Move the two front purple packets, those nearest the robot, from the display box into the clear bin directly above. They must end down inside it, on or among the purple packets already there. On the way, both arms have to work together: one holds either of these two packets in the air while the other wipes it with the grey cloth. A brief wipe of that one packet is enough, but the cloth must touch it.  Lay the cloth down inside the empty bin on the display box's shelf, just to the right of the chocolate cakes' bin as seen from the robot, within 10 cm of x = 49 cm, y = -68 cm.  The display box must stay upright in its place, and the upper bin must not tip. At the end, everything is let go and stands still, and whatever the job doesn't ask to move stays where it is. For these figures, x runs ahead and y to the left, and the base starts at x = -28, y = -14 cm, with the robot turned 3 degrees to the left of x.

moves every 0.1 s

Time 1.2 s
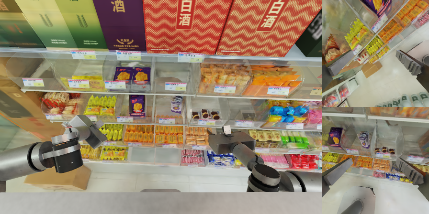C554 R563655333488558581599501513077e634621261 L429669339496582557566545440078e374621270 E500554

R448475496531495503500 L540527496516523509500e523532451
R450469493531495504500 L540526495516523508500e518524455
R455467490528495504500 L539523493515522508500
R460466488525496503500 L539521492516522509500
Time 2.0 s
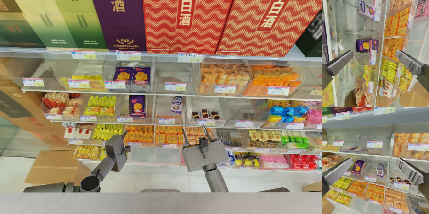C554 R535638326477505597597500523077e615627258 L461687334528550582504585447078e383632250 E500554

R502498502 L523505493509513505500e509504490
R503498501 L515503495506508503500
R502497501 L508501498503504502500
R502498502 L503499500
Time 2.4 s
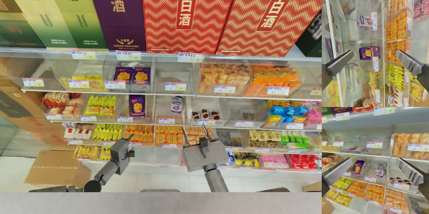C554 R535638326477504597597500523077e615628258 L466689332534546582495588453078e385633248 E500554

R502499501
hold
hold
hold
hold
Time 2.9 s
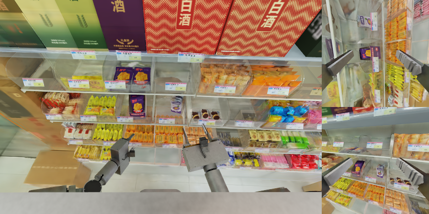C554 R535638326477504597597500523077e615627258 L467689332534546582495588453078e385633249 E500554

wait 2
B505501501
B510501502
B514502503
B518503503
B519503503
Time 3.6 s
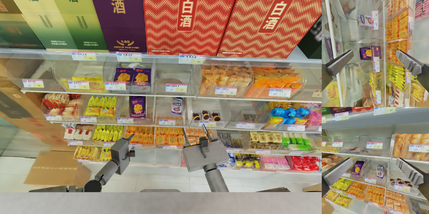C554 R535638327477504597597500523077e615628259 L467689334535546582495588453078e385633251 E500554

B519503503
B519504503
B519504503
B519504504
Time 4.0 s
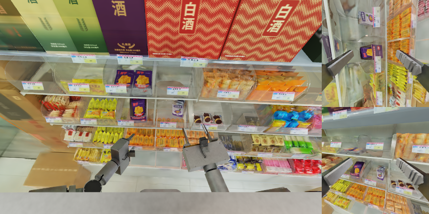C554 R530636328478504598598500522077e609626259 L461687335535546582494588453078e379631253 E500554

B519504504
B519504503
B519504503
B519504503
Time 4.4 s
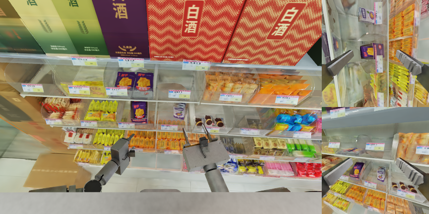C554 R532639324478504597598500522077e612629255 L464690331535546582495588453078e381634248 E500554

B519503504
B519503504
B519503503
B519504503
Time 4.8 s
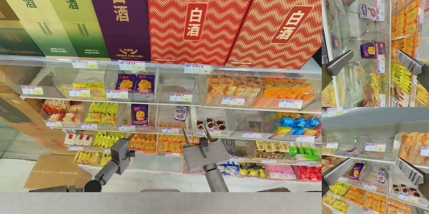C554 R534639326478504597597500522077e614629257 L466691332535546582495588453078e384635249 E500554

B519504503
B519504503
B519504504
B519504504
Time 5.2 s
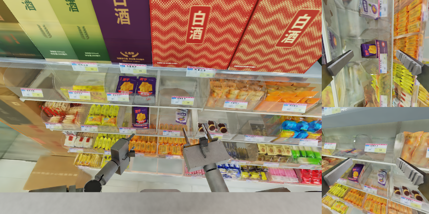C554 R530640327478504597597500522077e610630258 L462691333535546582495588453078e379635250 E500554

B519504504
B519504503
B519504503
B519504503
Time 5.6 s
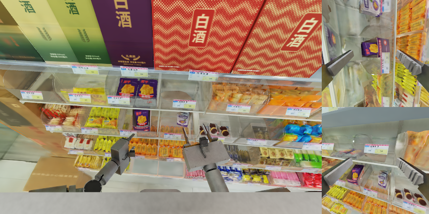C554 R534640326479504598598500521077e613630257 L466691333535546582494588453078e383635251 E500554

B519504503
B519503504
B519503504
B519503504
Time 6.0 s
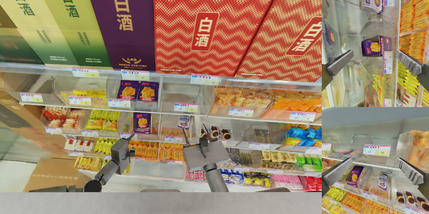C554 R531639328478504597598500522077e611629259 L463690335535546582495588453078e381634252 E500554

B519504503
B514503502
B510503502
B505502501
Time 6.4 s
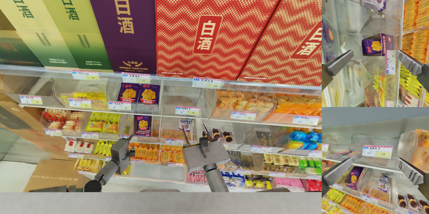C554 R530641329478504597598500522077e610631260 L462692336535546582495588453078e380636253 E500554

hold
hold
hold
R496492506498502499500 L501502508
R493485512496504499500 L501503515499499500500
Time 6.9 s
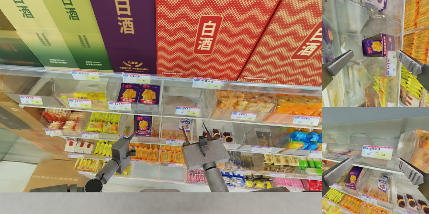C554 R530639330480506598598499520077e607630261 L463692337535546582495588453078e381636254 E500554

R488479523492507499500 L503504525e515501505
R485475533489509498500 L504506534498499500500e520500509
R483481540486510500500 L505507535497499500500
R484489545484511500500 L505506536
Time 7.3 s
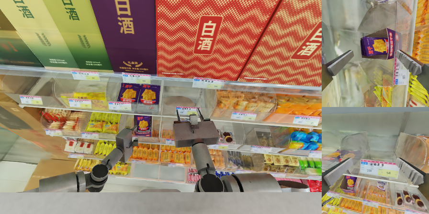C554 R524631346495524597600499506077e591627268 L464696351534548581495587450078e388635259 E500554

R488497544483509501500 L504504527499500500500
R493502542484507501500 L503501518e515499503
R496505531488504501500e483475530 L502501509e513502494
R498506522492502501500e495480526
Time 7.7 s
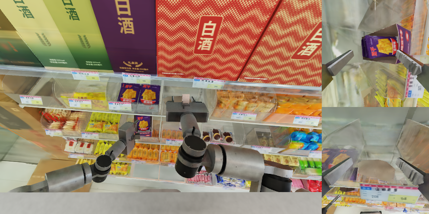C554 R521633361503544590600500497077e579619278 L466696359534549581496586450078e393634263 E500554

R499505510496501500500
R500500502
R500500500
hold
hold
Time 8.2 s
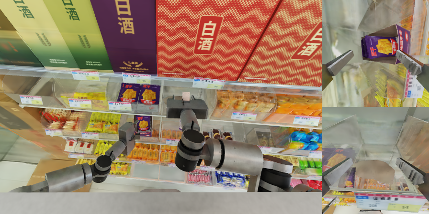C554 R522633363504546589600500496077e578617281 L466696358534549580496586450078e395634263 E500554

L502504507498496501487
L505508514497493502487
L508510521497493501488
L508511525496493501491
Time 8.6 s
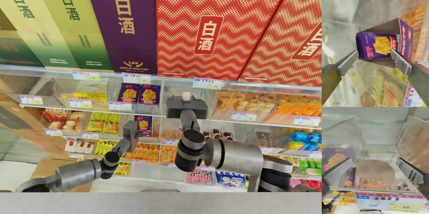C554 R522633363504546589600500496077e578617281 L467701364525554580498583445059e404630270 E500554

L506511527497496501500
L505512527497498500500
L502510524497500501505
L501506520499501502505
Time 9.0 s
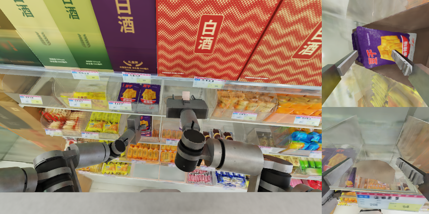C554 R522633363504546589600500496077e578617281 L469705375522557579500581441062e417618285 E500554

L501512510495500500495
L500512505492500500493
R500496500 L501504503496500500500e507492509
R500496500
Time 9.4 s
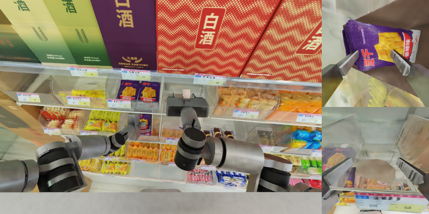C554 R526627361504546589600500496077e582613280 L472702376522563575500577436058e423611287 E500554

R500496500
R500497500
hold
hold
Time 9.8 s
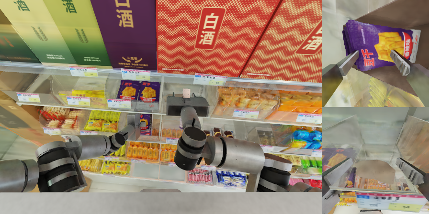C554 R526626361504546589600500496077e582613280 L472702376522563575499577436058e423611287 E500554

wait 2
L500502500
L501503500500500499500
L501501496502500499500
L500499493
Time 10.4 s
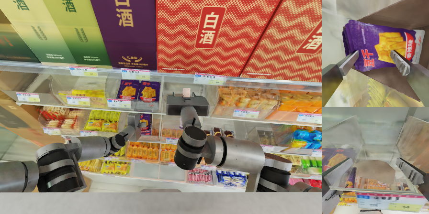C554 R526626361503546589600500496077e582613280 L473702374522561576500578437057e422613285 E500554

L500497490e480535467
L498498486e483531469
L498504488499498498500
L499502491498499499489
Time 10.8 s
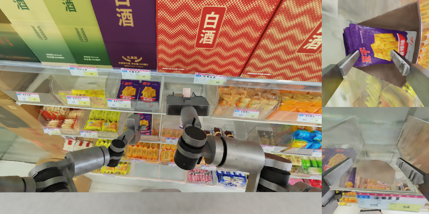C554 R526626361503546589600500496077e582613280 L473701370523562575500577437053e416623275 E500554

L500496490497500500490
L499499488497499499500
L500499489497499499488
L500498490496500500488e488504500
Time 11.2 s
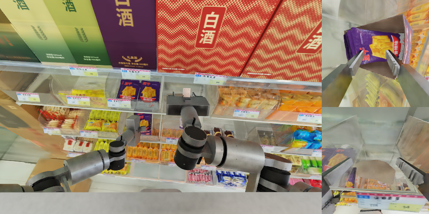C554 R526626361504546589600500496077e582613280 L473699365523565573501574433038e414626269 E500554

L500498490496499499500e487502504
L498499493497500501500
L499499494497500500494
L499501493497500500494
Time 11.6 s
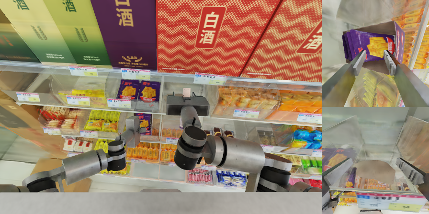C554 R526626361504546589600500496077e582613280 L473698362523568569501571430032e411627270 E500554

L499503493
L500501494498499500500
L500501494
L500501495498500500500
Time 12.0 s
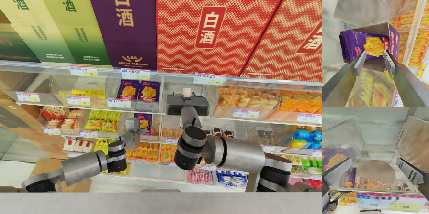C554 R526626361504546589600500496077e582613280 L473699359522570568501569428031e410628268 E500554

L500502496
L499494500501500500500
L499486504504500500500
L499492503
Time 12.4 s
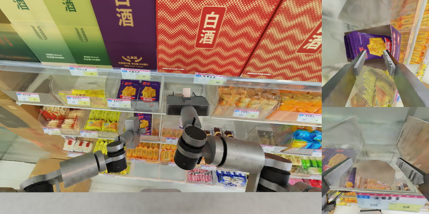C554 R526626361504546589600500496077e582613280 L473695360523569569501571429031e409628268 E500554

L500500500
L500502500
L499503500
L500500500
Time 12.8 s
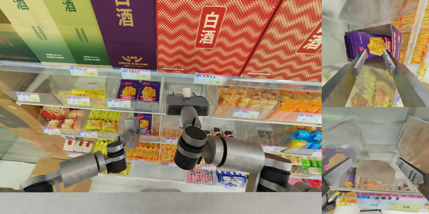C554 R526626361504546589600500496077e582613280 L473696360522569569501571430031e409628267 E500554

L500500500
hold
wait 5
L503501508506497502507
L507502516512495503507
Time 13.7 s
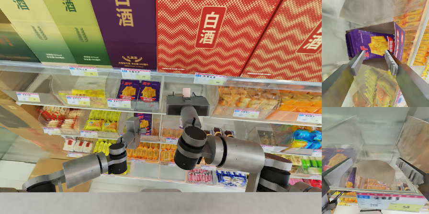C554 R526626361504546589600500496077e582613280 L474697362519565574502575434037e412627269 E500554

L507504520510498503515
L502505523507500502513
L501505522504501500515
L501506519500501501512
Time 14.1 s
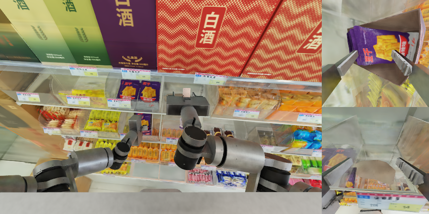C554 R526626361504546589600500496077e582613280 L474700370516559579503580440062e420620277 E500554

L500503514496501501506
L501500511494501500500
L500503507492499499500
L499503506492500500500
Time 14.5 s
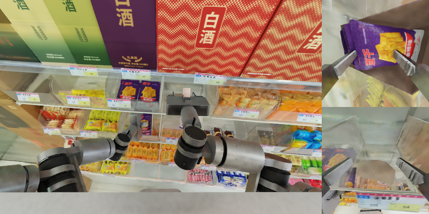C554 R526626361504546589600500496077e582613280 L474701374517567573502573432067e424613284 E500554

L501504503493500499500
L500505502495500499500
L500504501
Le498506498
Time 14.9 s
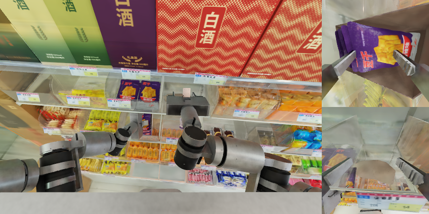C554 R526625361504546589600500496077e582613280 L475702375518571568502569428067e426609288 E500554

Le496509496
hold
hold
hold
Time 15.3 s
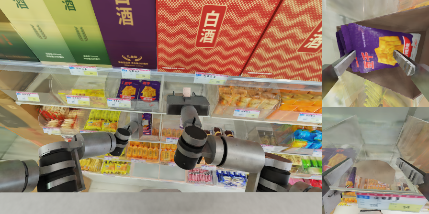C554 R526625359503546589600500497077e582613279 L475702373518571568502569428067e426610285 E500554

hold
hold
hold
hold
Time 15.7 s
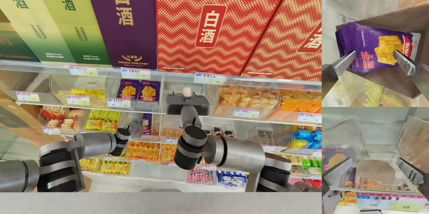C554 R526625359503546589600500497077e582613279 L475702373518571568502569428067e426610285 E500554

hold
L500498500501499501500
L500497501503499501500
L500500502501500500500
L500502503498501501500
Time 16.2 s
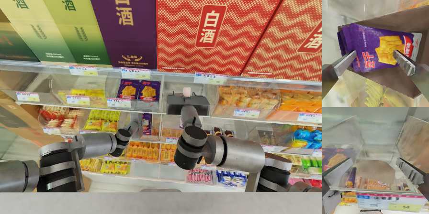C554 R526625359503546589600500497077e582613279 L475701373516570569502570429067e427610285 E500554

L501504502497500500500
L500506500496499499500
L500504500e502499503
hold
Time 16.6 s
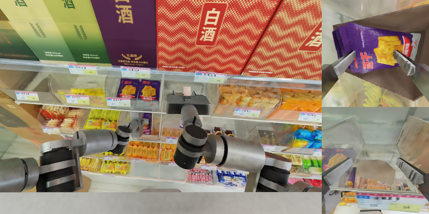C554 R526624359503546589600500497077e582613280 L476701373517573567502567426067e428608287 E500554

hold
hold
hold
hold
hold
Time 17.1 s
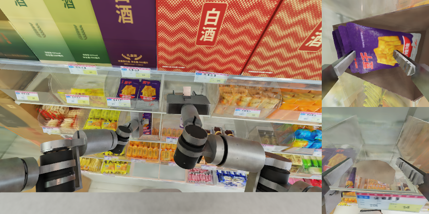C554 R526624359503546589600500497077e582612280 L476701373516573567502567426067e428608287 E500554

L500499499502500500500
L500497499504501500500
L499498500504500500500
L499497502504500500500
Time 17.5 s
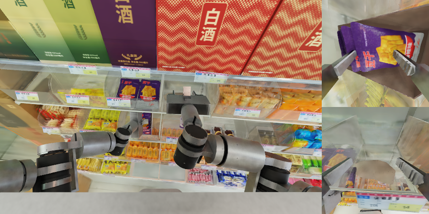C554 R526624359503546589600500497077e582612280 L475700374517569570502571430067e424610286 E500554

L500499502
L499501502
L500501502e506500497
L500500502e507499498
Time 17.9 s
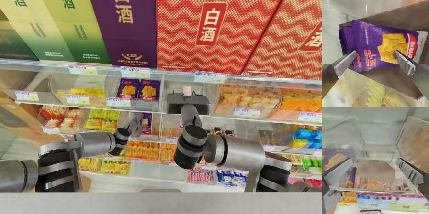C554 R526624359503546589600500497077e582612280 L475700375517568571502572430067e425610286 E500554

L502500501
L500501501
L501501502499500500500
L500502502498500500500
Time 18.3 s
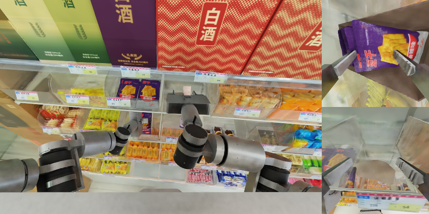C554 R526624359503546589600500497077e582612280 L475700375517569570502571430067e426609286 E500554

L500502501e503496504
hold
hold
hold
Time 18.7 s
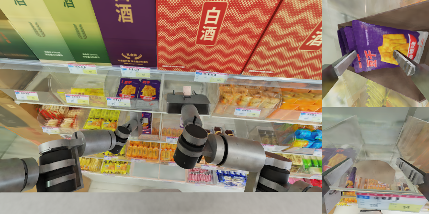C554 R526623359503546589600500497077e582612280 L475700376517570570502571429067e427608287 E500554

hold
L501501499500500500495
L500501498500500500495
L500500498
L502500497
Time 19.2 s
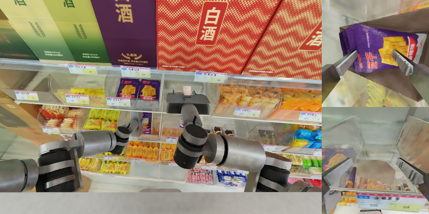C554 R526623359503546589600500497077e582612280 L476699375517569570502571429063e426610286 E500554

L500501499
L499502498501499500495e503502496
L500501498501499501495
L501502497
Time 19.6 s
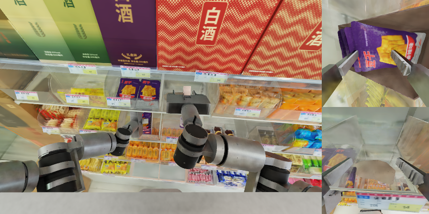C554 R526623359503546589600500497077e582612280 L475700374516569571502571430059e426611285 E500554

L501502498
L500503499
L500503499
L500502500
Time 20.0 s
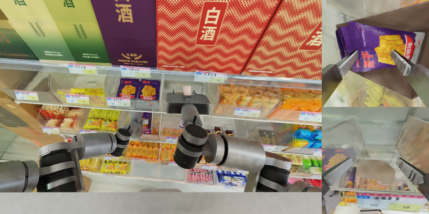C554 R526623359503546589600500497077e582612280 L475700374516569571502571430059e426610285 E500554

hold
hold
hold
hold
L500502499500501499500
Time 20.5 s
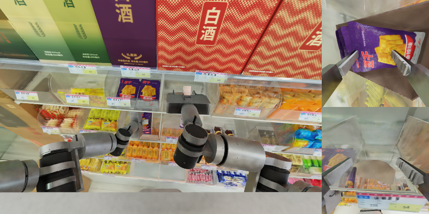C554 R526623359503546589600500497077e582612280 L475700374516569571502571430059e426610285 E500554

L500503499
L500501497501500500500
L500499496503500500500
L499499494504500499494
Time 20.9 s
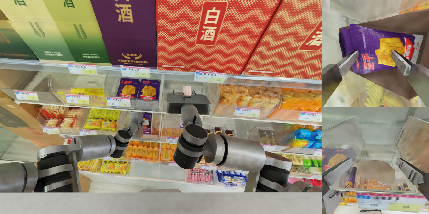C554 R526623359503546589600500497077e582612280 L476700373517567573503573432057e423613283 E500554

L500497493505500500494
L499496490504500501491e492521478
L500495487503500501492e491523474
L499498488501499499491
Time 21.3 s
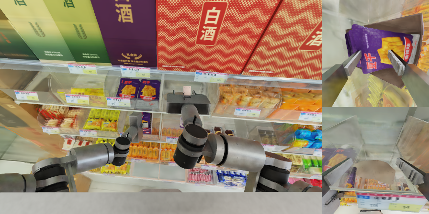C554 R526623359503546589600500497077e582612280 L476697369517562577502577437046e419621276 E500554

L500499492500500500492
L500499494
L500500494
L500500495
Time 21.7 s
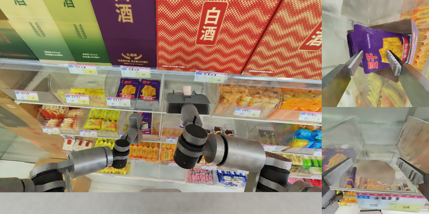C554 R526623359503546589600500497077e582612280 L475696367517562577502578437042e417623273 E500554

L501500495
L501500496
L500500496499500500494
L500501496499500500494
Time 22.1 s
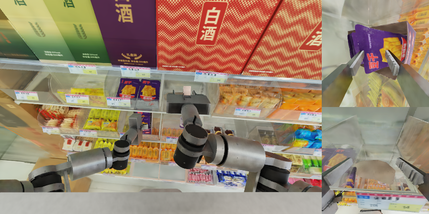C554 R526623359503546589600500497077e582612280 L476695365517562576502577437038e416624271 E500554

L501501496
L500501496
L500501497
L501501497
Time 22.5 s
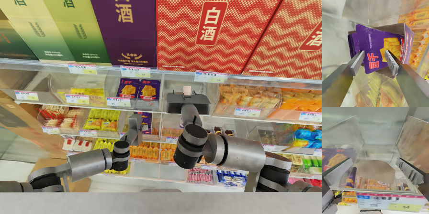C554 R526623359503546589600500497077e582612280 L476695364517562576502577436037e416625270 E500554

L501501497499500499500
L500501497
L500501497e502503494
L501500497e503503494
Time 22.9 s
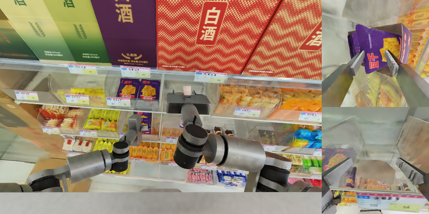C554 R526623359503546589600500497077e582612280 L476694363517563576502577436037e415626269 E500554

L501501496499500500500
L500501497
L500501497
L501501497
